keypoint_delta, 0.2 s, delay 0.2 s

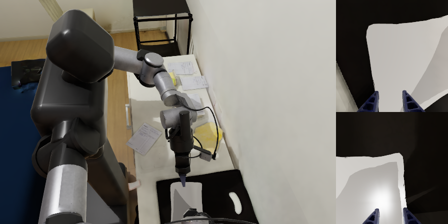R 77 858 144, 10 94 33, 1 33 -94, 26. L 64 855 298, 14 82 -56, -12 -54 -83, 26. Camera 879, 0 80 60, 100 0 0

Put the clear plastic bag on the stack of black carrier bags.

R498498494496501497495498506 L498494508499502502498497494
